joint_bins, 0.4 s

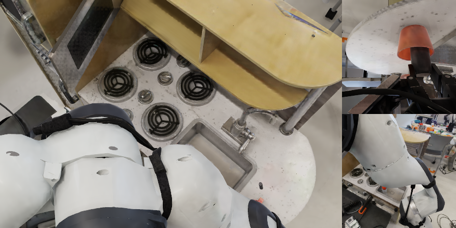R joints -22 60 -23 -103 106 120 -151, 531 -333 72, 67 32 -68, -44 90 -1, 28. Camera 267 -284 1062, 29 29 -91, 71 -71 0

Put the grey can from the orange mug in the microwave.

133 109 123 115 120 129 135 0
